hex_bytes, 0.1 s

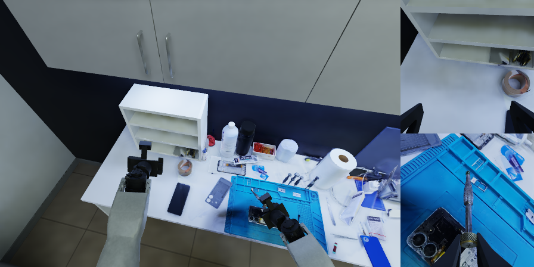R 294 903 311, -14 73 67, 86 -25 45, 16. L -222 717 446, -7 60 79, 99 13 -1, 89. Base. Camera 1002, 0 77 64, 100 0 0

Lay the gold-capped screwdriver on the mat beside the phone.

7FD74D8107E0887891FDB80080080080080080002B800800800
